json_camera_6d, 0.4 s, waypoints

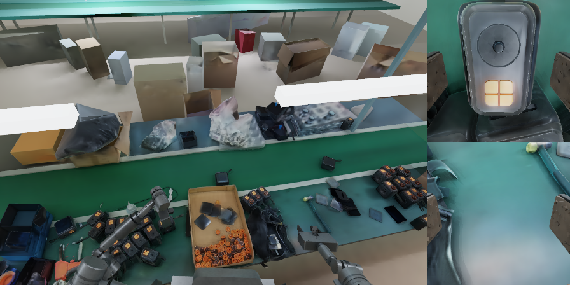R 487 450 1141, 4 -11 99, 100 5 -3, 78. L -261 424 1186, -2 70 72, 43 65 -62, 73. Camera 1252, 3 -70 -71
{"right": {"position": [0.487, 0.450, 1.141], "rotation": [0.042, -0.993, -0.109, 0.998, 0.045, -0.034], "gripper": 0.078}, "left": {"position": [-0.261, 0.424, 1.186], "rotation": [0.904, -0.295, 0.310, 0.427, 0.654, -0.624], "gripper": 0.073}}

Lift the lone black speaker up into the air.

{"right": {"position": [0.486, 0.450, 1.141], "rotation": [0.041, -0.993, -0.109, 0.998, 0.045, -0.033], "gripper": 0.078}, "left": {"position": [-0.262, 0.438, 1.201], "rotation": [0.904, -0.294, 0.310, 0.427, 0.654, -0.625], "gripper": 0.072}}
